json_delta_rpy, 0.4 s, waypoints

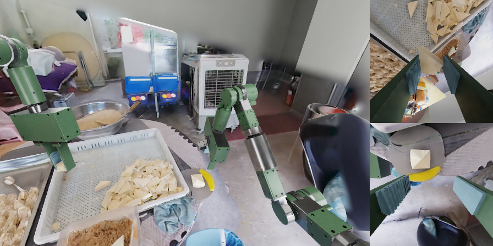R 653 -95 118, 19 9 -98, 97 12 20, 70. L 478 320 244, -15 -16 -98, -27 -94 19, 33. Base. Camera 133 -2 582, 86 1 -51, 2 -100 2

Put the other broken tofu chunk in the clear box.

{"right": {"position": {"x": 0.0, "y": 0.2, "z": 0.1}}, "left": {"position": {"x": -51.7, "y": -34.3, "z": 40.7}, "rotation": {"roll": -2.9, "pitch": 0.3, "yaw": -12.1}, "grip": 0.36}}
